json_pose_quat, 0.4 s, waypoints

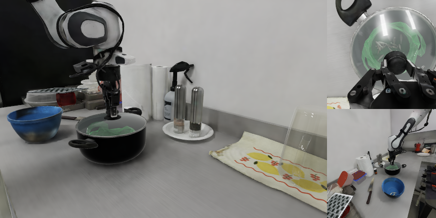R 590 13 149, 0 0 -100, 24 97 0, 47. Camera 239 -596 368, 68 68 -29, 71 -70 2
{"arm": {"position": [0.590, 0.013, 0.149], "rotation": [0.001, 0.120, 0.993, -0.001], "gripper": 0.047}}

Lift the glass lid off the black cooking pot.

{"arm": {"position": [0.590, -0.001, 0.189], "rotation": [-0.001, 0.119, 0.993, 0.000], "gripper": 0.006}}
